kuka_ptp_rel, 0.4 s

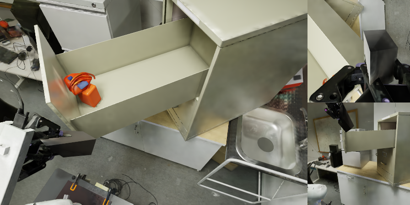R joints 31 -42 -16 -71 -34 63 -93, 224 -183 691, 51 -19 -84, -85 4 -53, 36. Camera 168 -448 1099, 51 22 -83, 39 -92 -1

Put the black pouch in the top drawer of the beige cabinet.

PTP_REL {A1 0.83, A2 5.76, A3 -4.11, A4 4.42, A5 -0.18, A6 4.36, A7 -1.41}
GRIP(0.4)
